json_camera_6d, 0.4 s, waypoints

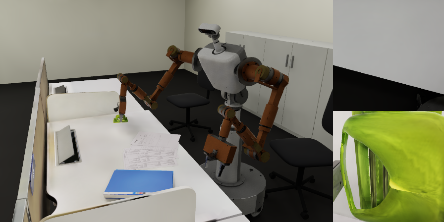R -320 54 2094, -14 93 33, -17 -35 92, 58. L 222 280 1428, -26 95 17, -55 -29 78, 84. Base. Camera 858, 0 -94 -34
{"right": {"position": [-0.320, 0.054, 2.094], "rotation": [-0.975, -0.074, -0.208, -0.170, -0.347, 0.922], "gripper": 0.058}, "left": {"position": [0.222, 0.280, 1.428], "rotation": [-0.791, -0.111, -0.602, -0.554, -0.289, 0.781], "gripper": 0.084}, "base": [0.000, 0.000, 0.000]}

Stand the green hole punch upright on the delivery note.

{"right": {"position": [-0.198, 0.119, 2.041], "rotation": [-0.992, -0.120, -0.034, 0.014, -0.373, 0.928], "gripper": 0.048}, "left": {"position": [0.222, 0.280, 1.428], "rotation": [-0.790, -0.110, -0.603, -0.556, -0.288, 0.780], "gripper": 0.084}, "base": [0.000, 0.000, -0.001]}
